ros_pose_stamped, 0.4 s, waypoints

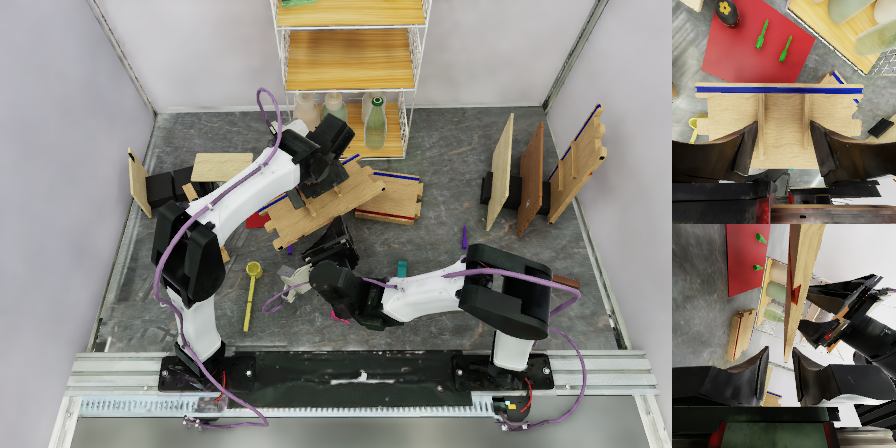R 269 29 142, 93 27 -25, 16 32 93, 36. L 359 75 156, 53 12 -84, 48 -86 17, 78. Camera -189 12 955, 50 2 -87, 0 -100 -3
right_pose: {position: {x: 0.2692, y: 0.0286, z: 0.1422}, orientation: {x: 0.389, y: 0.690, z: 0.436, w: 0.427}}
right_gripper: {position: 0.0363}
left_pose: {position: {x: 0.3587, y: 0.0747, z: 0.1557}, orientation: {x: 0.923, y: 0.264, z: 0.281, w: 0.014}}
left_gripper: {position: 0.0780}

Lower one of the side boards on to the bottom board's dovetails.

right_pose: {position: {x: 0.2935, y: 0.0439, z: 0.1498}, orientation: {x: 0.395, y: 0.682, z: 0.455, w: 0.415}}
left_pose: {position: {x: 0.3592, y: 0.0756, z: 0.1563}, orientation: {x: 0.920, y: 0.266, z: 0.286, w: 0.012}}
left_gripper: {position: 0.0378}
